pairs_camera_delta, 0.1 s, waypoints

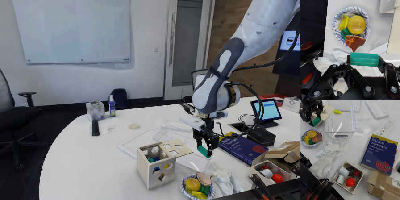R 245 228 778, 6 97 24, -42 -19 89, 61. Camera 661, 3 -94 -35

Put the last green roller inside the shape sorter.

position x=-44 y=-9 z=+12 rotation rx=+1.3 ry=-13.2 rz=-2.8 grip=-40
